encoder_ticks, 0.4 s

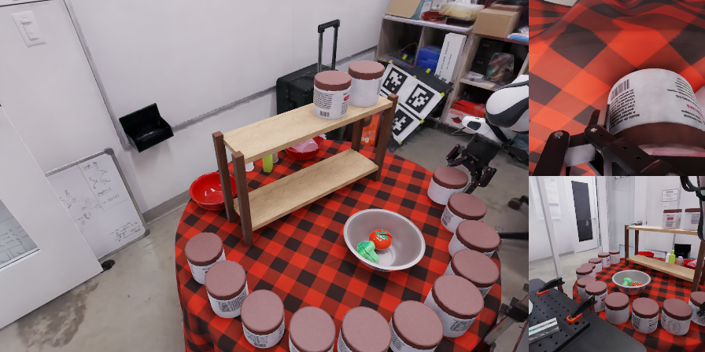R joints -78 60 32 -96 -14 138 -103, 464 -411 57, 16 35 -92, -85 52 5, 87. Camera 294 493 720, 59 -50 -63, -68 -73 -5
1164,2725,2413,959,1888,3616,874,87

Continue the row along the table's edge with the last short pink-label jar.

1161,2746,2417,965,1886,3650,858,47
